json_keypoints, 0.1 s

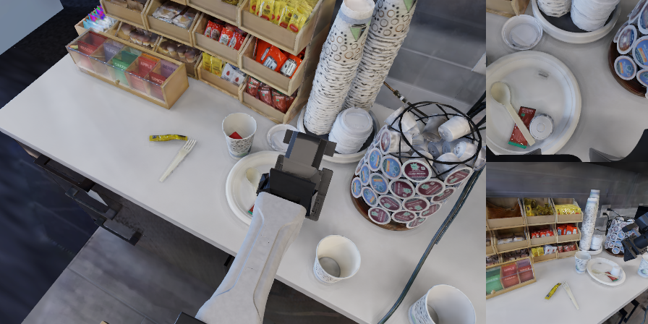R 464 52 121, 56 3 -82, 14 -99 6, 57. Camera 150 -8 769, 46 28 -85, 51 -86 0
{"arm": {"points": [396.3, 48.8, 220.4, 458.8, 90.4, 119.2, 469.3, 14.5, 123.6]}}

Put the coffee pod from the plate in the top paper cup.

{"arm": {"points": [410.9, 65.9, 214.6, 455.6, 109.3, 105.2, 468.2, 34.0, 107.2]}}
